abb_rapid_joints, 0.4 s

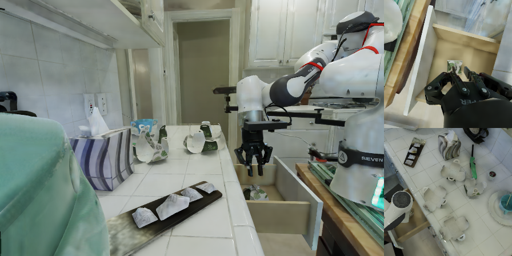R joints -129 62 79 -160 -72 123 93, 277 -82 149, -7 29 -96, 96 26 1, 34. Camera 428 550 450, 11 -97 -21, -99 -11 -2
MoveAbsJ [-129.3,62.3,78.6,-160.4,-71.5,122.9,92.6], vmax, fine, tool0;
g_MoveTo 34.3;

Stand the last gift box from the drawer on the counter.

MoveAbsJ [-121.7,62.7,68.4,-157.1,-78.8,126.9,95.7], vmax, fine, tool0;
g_MoveTo 34.4;
